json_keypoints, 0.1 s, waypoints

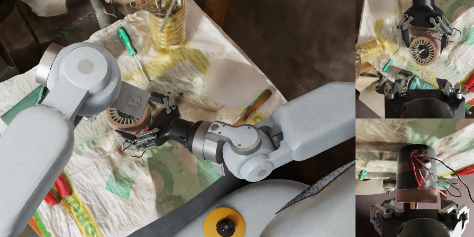R 494 41 109, 88 38 -30, -39 92 1, 101. L 514 82 207, 43 -18 -88, -44 81 -38, 74. Camera 61 227 962, 37 -27 -89, -60 -80 0
{"right": {"points": [389.2, -4.6, 144.9, 518.2, -15.3, 108.4, 470.6, 96.3, 109.1]}, "left": {"points": [462.6, 104.2, 313.4, 493.7, 120.5, 189.4, 535.0, 43.8, 225.5]}}

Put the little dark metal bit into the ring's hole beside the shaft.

{"right": {"points": [369.9, -14.3, 151.9, 498.7, -25.4, 114.6, 450.9, 86.6, 114.9]}, "left": {"points": [474.0, 74.7, 311.0, 498.8, 85.7, 187.3, 540.9, 22.8, 216.8]}}
